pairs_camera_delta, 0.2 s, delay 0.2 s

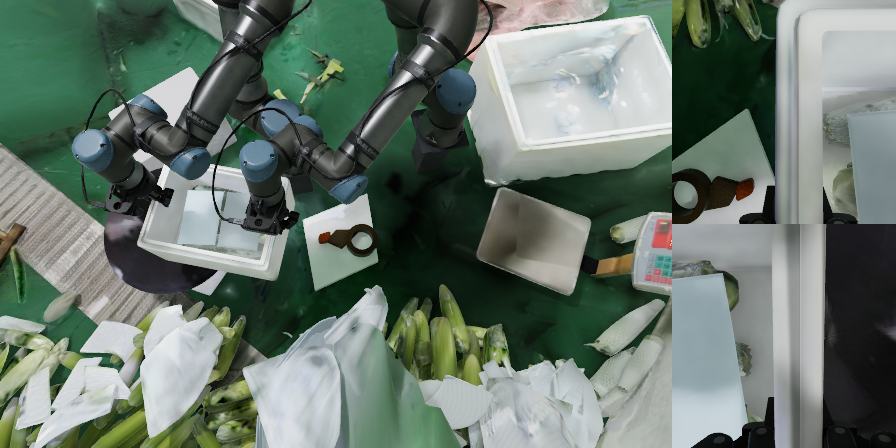R -478 -62 1096, 2 31 95, -98 -17 8, 24. L -161 12 1070, -3 48 88, -98 -18 6, 24. Camera 1453, -2 -28 -96

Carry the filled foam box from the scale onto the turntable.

R: position x=-120 y=-29 z=+14 rotation rx=+0.0 ry=+2.2 rz=+7.4 grip=-24 | L: position x=-135 y=+10 z=+5 rotation rx=+0.1 ry=+1.9 rz=+7.4 grip=-24
